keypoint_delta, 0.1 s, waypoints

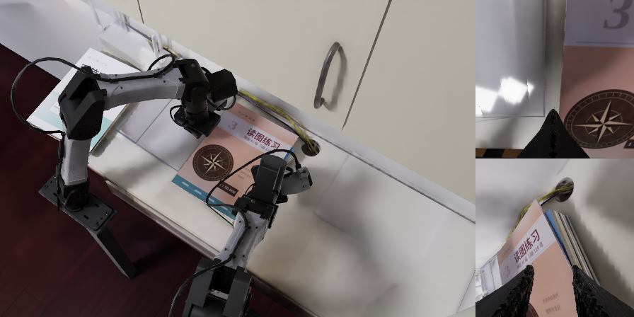R 95 1157 546, 23 66 72, 29 66 -69, 41. L -100 1170 660, 0 100 -1, 85 0 -53, 0. Camera 1266, 0 89 45, 100 0 0

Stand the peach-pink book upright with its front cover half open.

R499501499502501499500495506 L498499499502500501502500501
